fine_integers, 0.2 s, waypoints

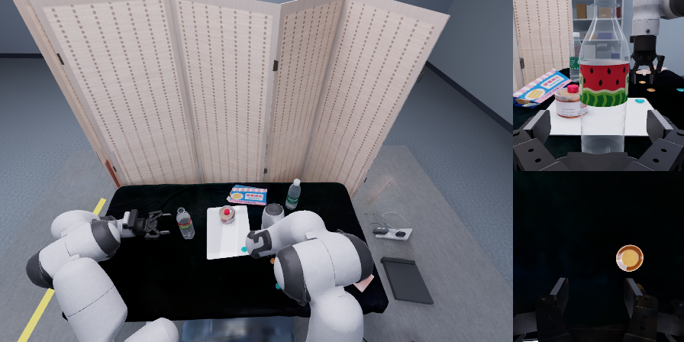R 480 -123 49, -2 -1 -100, -99 -12 2, 50. L 545 362 122, 20 -98 -3, -98 -20 0, 85. Camera -60 -49 1156, 69 1 -72, 5 -100 4
48003,-12303,4912,23296,-20702,-88,5005,54504,36229,12188,13760,-11263,13410,8490

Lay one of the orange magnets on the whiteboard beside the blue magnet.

47922,-16875,4819,23661,-20690,-21,5020,54502,36222,12178,13757,-11263,13405,8500
